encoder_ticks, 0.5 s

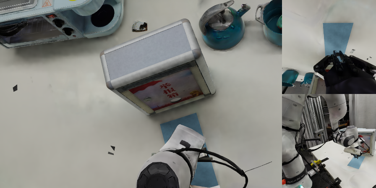R joints -17 27 15 -140 -8 180 -19, 535 17 50, 24 10 -96, -38 92 0, 21. Camera 457 -171 894, 25 36 -90, 14 -93 -33
1852,2360,2216,461,1957,4102,1830,21

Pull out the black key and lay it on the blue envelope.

1874,2396,2191,470,1953,4131,1829,0
